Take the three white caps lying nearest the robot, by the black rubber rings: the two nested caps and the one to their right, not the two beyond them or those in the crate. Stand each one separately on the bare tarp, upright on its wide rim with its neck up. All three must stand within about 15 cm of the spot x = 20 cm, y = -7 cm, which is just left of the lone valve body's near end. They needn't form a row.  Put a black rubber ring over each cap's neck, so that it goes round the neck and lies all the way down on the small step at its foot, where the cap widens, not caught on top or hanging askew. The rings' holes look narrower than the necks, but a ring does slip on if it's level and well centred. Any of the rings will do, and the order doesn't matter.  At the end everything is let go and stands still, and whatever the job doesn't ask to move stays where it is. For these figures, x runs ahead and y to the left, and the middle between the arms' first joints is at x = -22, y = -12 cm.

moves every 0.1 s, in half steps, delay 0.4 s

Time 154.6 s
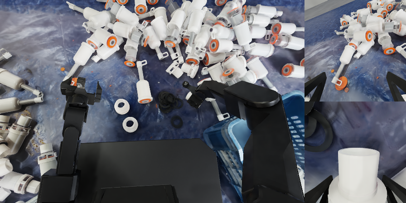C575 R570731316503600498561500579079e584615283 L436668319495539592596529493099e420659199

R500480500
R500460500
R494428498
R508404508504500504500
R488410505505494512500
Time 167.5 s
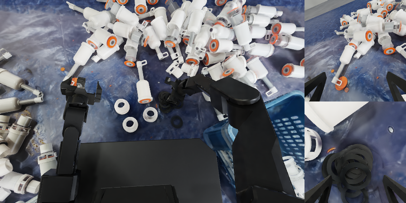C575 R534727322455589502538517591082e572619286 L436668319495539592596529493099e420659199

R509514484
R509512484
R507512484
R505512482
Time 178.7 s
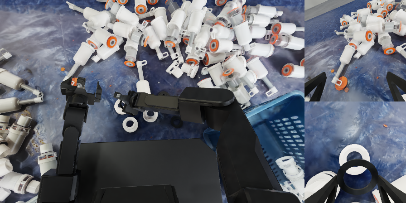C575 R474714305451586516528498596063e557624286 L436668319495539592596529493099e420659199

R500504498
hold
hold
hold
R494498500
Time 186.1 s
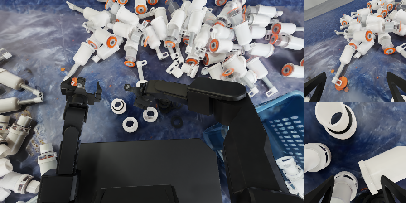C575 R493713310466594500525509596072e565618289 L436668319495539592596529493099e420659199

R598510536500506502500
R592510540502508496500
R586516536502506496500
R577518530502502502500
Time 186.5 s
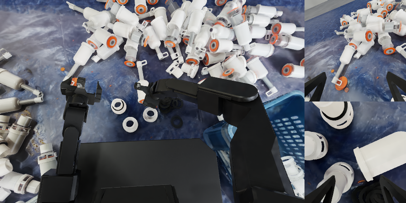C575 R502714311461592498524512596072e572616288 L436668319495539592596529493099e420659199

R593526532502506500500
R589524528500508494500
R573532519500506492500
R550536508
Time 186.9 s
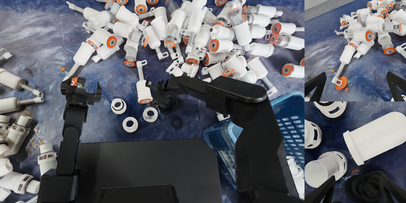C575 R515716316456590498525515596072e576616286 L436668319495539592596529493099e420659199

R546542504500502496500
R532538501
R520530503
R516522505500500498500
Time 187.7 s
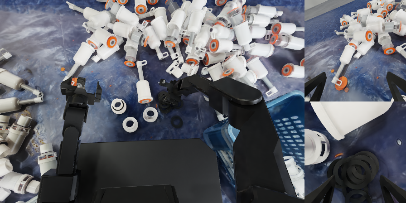C575 R528725319455589499529515595072e573619285 L436668319495539592596529493099e420659199

R506516498
R510510500
R510506500
R508506500
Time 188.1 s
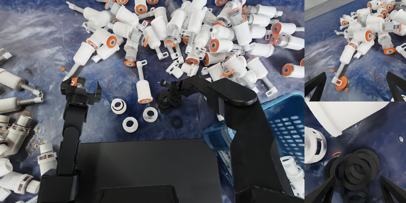C575 R529728319455589499529515595072e571620285 L436668319495539592596529493099e420659199

R506506498
R506504498
R504502500
hold
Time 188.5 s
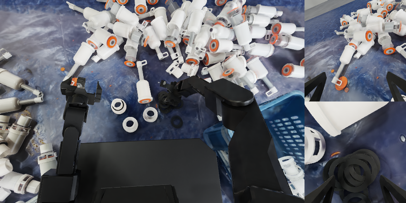C575 R529729319456590499529515594072e570621285 L436668319495539592596529493099e420659199

hold
hold
hold
R498500500496514492500
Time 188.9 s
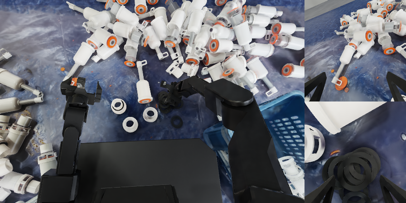C575 R530730319457590499529515595072e570621285 L436668319495539592596529493099e420659199

R498500498491526484500
R484492489489530487500
R496492490491532488500
R506492490491534488500
R508494490491534486500
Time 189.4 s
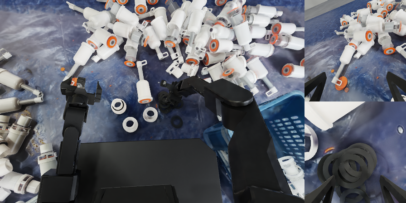C575 R529730320465594500538514591072e570622285 L436668319495539592596529493099e420659199

R500494490491532486500
R496492492489532487500
R494492494489532485500
R492492496491532486500
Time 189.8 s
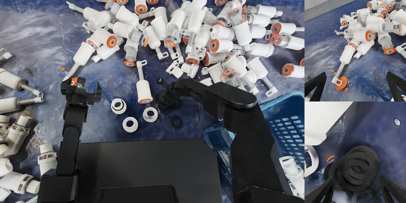C575 R529730319480598502563512577072e573623283 L436668319495539592596529493099e420659199

R480492491491530488500
R470494489490528490500
R474502491494520494500
R482508493496512500500
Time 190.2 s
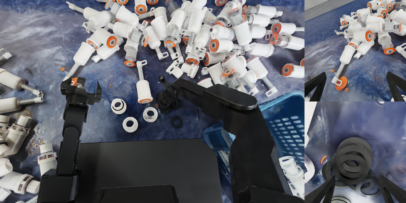C575 R533730319495600498581505558072e572624282 L436668319495539592596529493099e420659199

R492508494496506500500
R504506500
R502500504
hold
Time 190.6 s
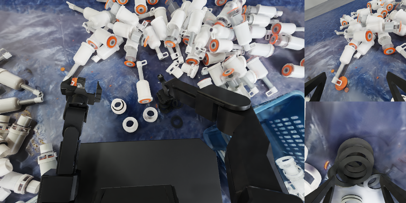C575 R528730317499600496587503549072e569625282 L436668319495539592596529493099e420659199

hold
hold
R496498500
hold
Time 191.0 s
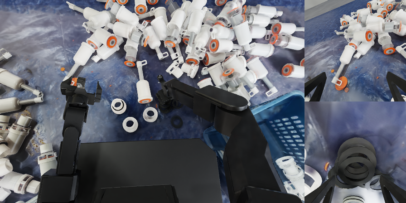C575 R529731317500600495588503548072e568626282 L436668319495539592596529493099e420659199

hold
hold
R498506500500502502500
R498512500498502502500
R500514498
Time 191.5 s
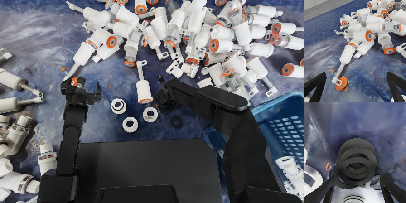C575 R529731317499600495588503547072e567626282 L436668319495539592596529493099e420659199

R504516500
R506516500
R508512500
R506510498
R504508500
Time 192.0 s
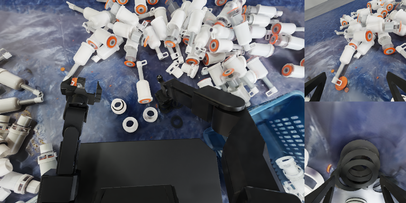C575 R528732317498600494588505547072e566627282 L436668319495539592596529493099e420659199

R504506500
R504504500
R504504500
R504502500
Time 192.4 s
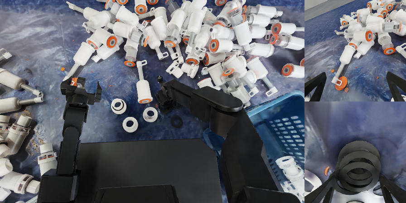C575 R529734317499600494588504547072e564628282 L436668319495539592596529493099e420659199

R502502498
hold
hold
R502498500
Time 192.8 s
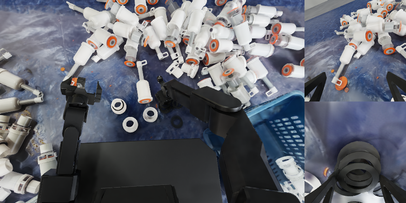C575 R529734317499600494588504547072e564628282 L436668319495539592596529493099e420659199

R502498500500500500495
R504498500500500500495
R502498500500500500495
R502498500500500500495
R502498500500500500495
R502498500500500500495
R500500502500498502495
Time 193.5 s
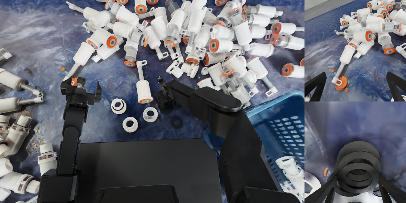C575 R529735317499600494588504546067e564628282 L436668319495539592596529493099e420659199

R502500502500500500495
R508496504500502498508
R504492502
R504478502
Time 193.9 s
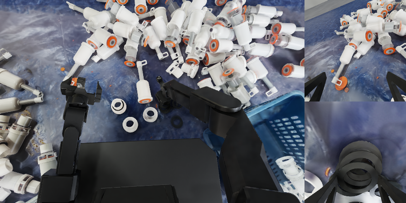C575 R527734316498600493588505547064e564628282 L436668319495539592596529493099e420659199

R506468502
R508440508
R505418514
R495438514504498504500
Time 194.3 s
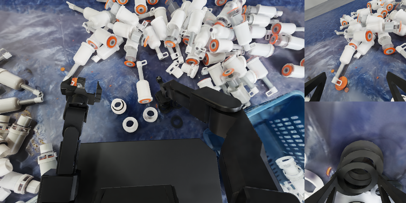C575 R527734315498600493588505547064e566627282 L436668319495539592596529493099e420659199

R492470510504498506500
R494492504
R502496502
R506498504
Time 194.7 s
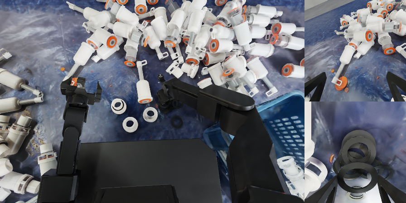C575 R529723316499600493589504546064e572624283 L436668319495539592596529493099e420659199

R506498504
R506498504
R506498502
hold
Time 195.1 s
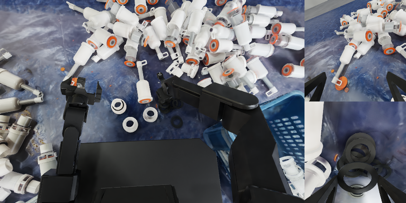C575 R528722316498600494588505547064e574622283 L436668319495539592596529493099e420659199

hold
hold
hold
R483484483504486504500
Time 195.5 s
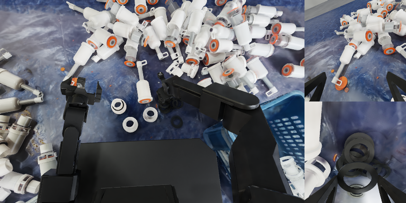C575 R529722317498600494588505546064e574622283 L436668319495539592596529493099e420659199

R467468466508472510500
R456458452509462512500
R454456450511462513500
R450458452511462515500
R450464448511462515500
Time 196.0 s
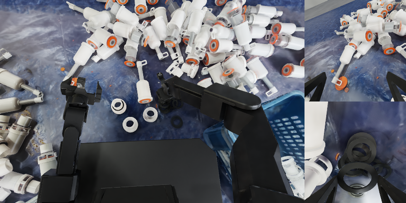C575 R525719313494600497583507555064e578621282 L436668319495539592596529493099e420659199

R454472446511462513500
R452476444509462512500
R452482444510462510500
R452486446512464511500
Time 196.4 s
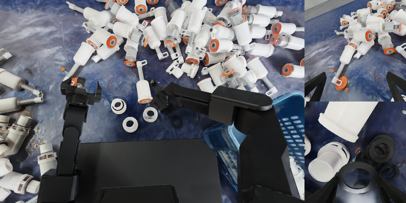C575 R516711304484599503566509575064e582619281 L436668319495539592596529493099e420659199

R452492444509464512500
R449498440509464512500
R449508440510464510500
R445514435508464510500
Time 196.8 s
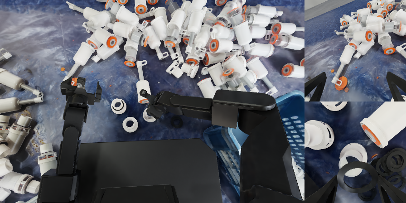C575 R507708294474596505545507589064e583619281 L436668319495539592596529493099e420659199

R454512452504474508500
R454514456502480506500
R459520466504482504500
R454522462502482506500
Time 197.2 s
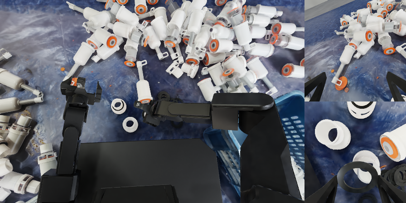C575 R500708286466594507525502597064e581620282 L436668319495539592596529493099e420659199

R471518473500488502500
R481520487
R478520495
R470520493
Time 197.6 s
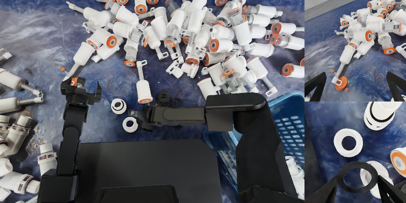C575 R493710281460592505515501599064e577622282 L436668319495539592596529493099e420659199

R473518487
R478516489
R478516491500496500500
R476516491
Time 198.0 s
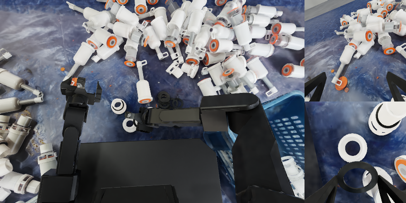C575 R491711282461592505514501599064e574623283 L436668319495539592596529493099e420659199

R478516489
R485512487
R489510487
R490508490
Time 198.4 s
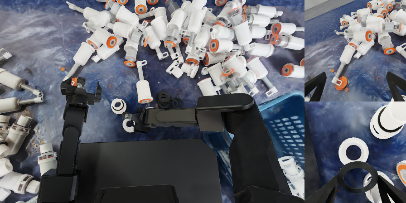C575 R488713282461592505514501599064e571624283 L436668319495539592596529493099e420659199

R488508489
R490508490
R488508489
R490506490
R496504494
hold
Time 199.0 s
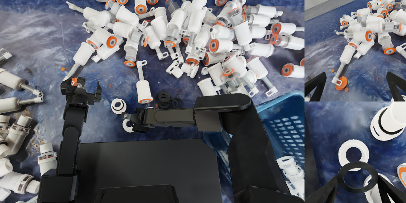C575 R487714281461592504513501599064e569625283 L436668319495539592596529493099e420659199

hold
hold
R494500500
R488500499504500500500
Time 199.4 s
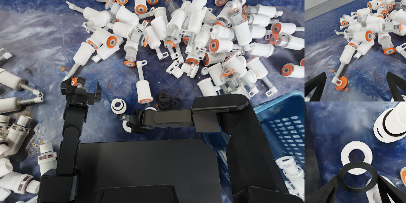C575 R486714281461592505512500599064e567626283 L436668319495539592596529493099e420659199

R482500499
R482500493
R484504497
R486506501
R490506504
R488502501
R488502501
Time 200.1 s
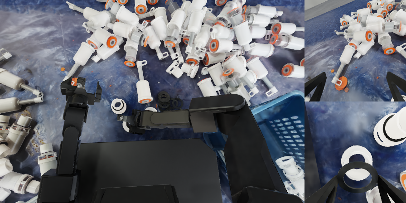C575 R483715280460592505512499599064e566627283 L436668319495539592596529493099e420659199

R486500501
R486502501
R486502503500502498500
R490500502
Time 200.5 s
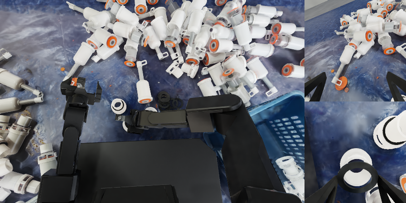C575 R481715281461592506512499599064e563627283 L436668319495539592596529493099e420659199

R488498499498502494500
R490500502497502488500
R484500503497500488500
R484498507499500488500
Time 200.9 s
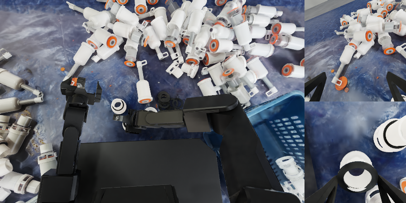C575 R478716281461592506512498599064e560628283 L436668319495539592596529493099e420659199

R492500510501500486500
R491498512501500486500
R491498514500502490500
R489498514500502494500
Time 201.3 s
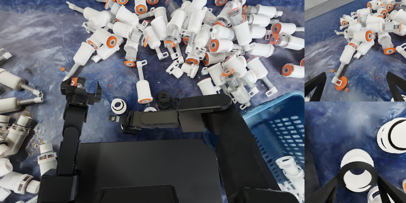C575 R477717279472596503512500599064e555628283 L436668319495539592596529493099e420659199

R493502514
R493506514
R495510512
R498512508500500496500
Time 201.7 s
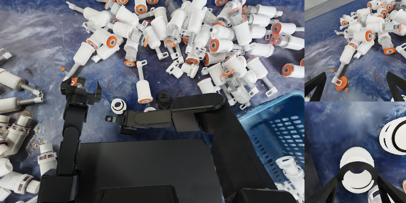C575 R475718279478597503512500599064e551628284 L436668319495539592596529493099e420659199

R498512506
R498512502500500494500
R500514500498502494500
R500514498498502494500
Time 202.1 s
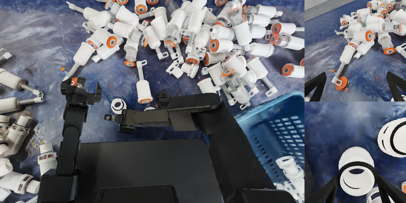C575 R474720281479598504512499599064e548628284 L436668319495539592596529493099e420659199

R500514498498502492500
R500516498498500492500
R500514498498500494500
R502514498498502494500
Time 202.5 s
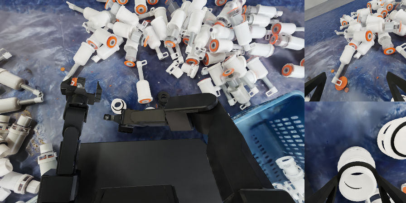C575 R474722282482598504512498599064e545629283 L436668319495539592596529493099e420659199

R504516500496502492500
R502514500496502494500
R500514500500502494500
R502514498498500494500
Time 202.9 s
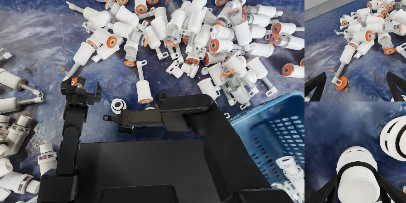C575 R474725282488599503512498599064e542630282 L436668319495539592596529493099e420659199

R500510496
hold
hold
hold
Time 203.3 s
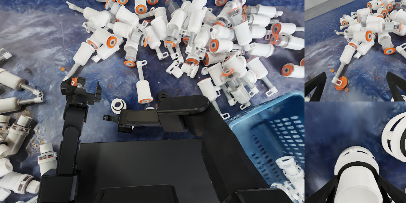C575 R474728282491600502511499599064e540630282 L436668319495539592596529493099e420659199

R502500500500502500521
R500500500500502500521
R500500498500500500514
hold
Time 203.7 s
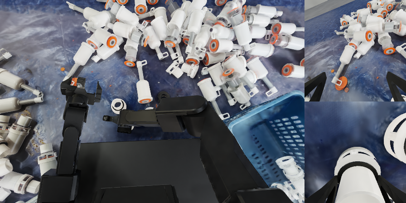C575 R474728282492600502512499599067e538630282 L436668319495539592596529493099e420659199

hold
hold
hold
R500486500
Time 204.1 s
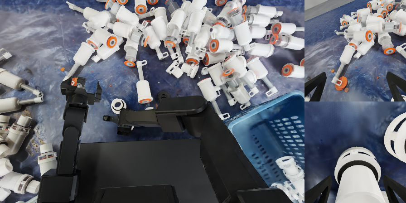C575 R474728281492600502512499599084e538630281 L436668319495539592596529493099e420659199

R500472500
R498438502
R502412510
R529410533
R548424540502502504500
R570454541500504500495
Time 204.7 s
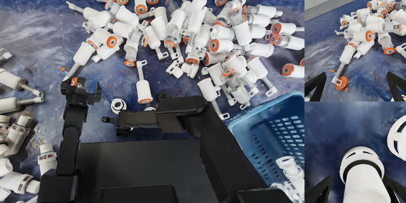C575 R473724278493600501511500599084e541629283 L436668319495539592596529493099e420659199

R574474543500506500495
R574482545500506500493
R552484536
R552486540
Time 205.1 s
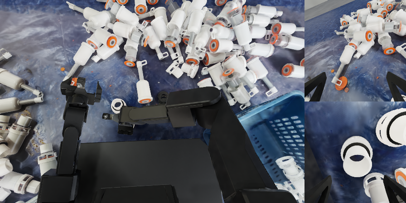C575 R483711283493600501512500599081e551622288 L436668319495539592596529493099e420659199

R556488541502504500500
R576490547502506498500
R560492543502506498500
R558496541
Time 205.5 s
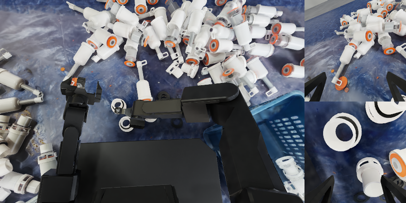C575 R491711287494600500512501599075e560619289 L436668319495539592596529493099e420659199

R560500541
R586506554502508496500
R576504551504510494500
R568506545504508494500
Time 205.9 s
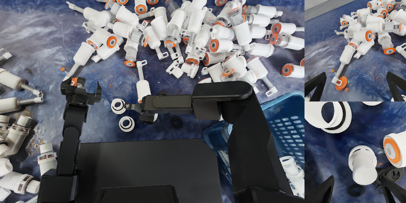C575 R501711291494600499513502599075e568616289 L436668319495539592596529493099e420659199

R564510539
R584514550502506496500
R576508549504508494500
R574510549504508494500
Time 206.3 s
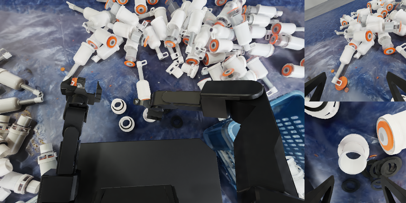C575 R511712296494600499515502599075e574613289 L436668319495539592596529493099e420659199

R568514543
R588522550504506492500
R578514544504508492500
R572516543502506494500
